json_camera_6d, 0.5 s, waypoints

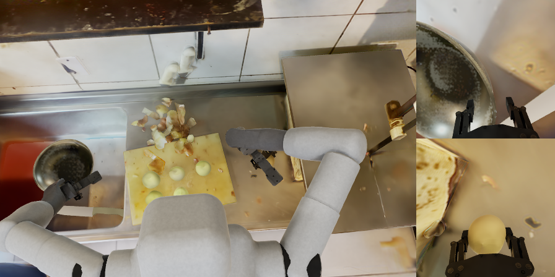R 221 84 1226, 42 31 85, -75 64 14, 60. L -581 222 1419, -19 7 98, 52 85 4, 54. Camera 1476, 0 -36 -93
{"right": {"position": [0.221, 0.084, 1.226], "rotation": [0.503, 0.703, -0.502, -0.754, 0.641, 0.142], "gripper": 0.060}, "left": {"position": [-0.581, 0.222, 1.419], "rotation": [0.834, -0.515, 0.200, 0.518, 0.854, 0.044], "gripper": 0.054}}

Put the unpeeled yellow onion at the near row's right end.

{"right": {"position": [0.200, 0.069, 1.183], "rotation": [0.496, 0.713, -0.496, -0.761, 0.632, 0.146], "gripper": 0.020}, "left": {"position": [-0.578, 0.222, 1.407], "rotation": [0.839, -0.507, 0.196, 0.510, 0.859, 0.040], "gripper": 0.054}}
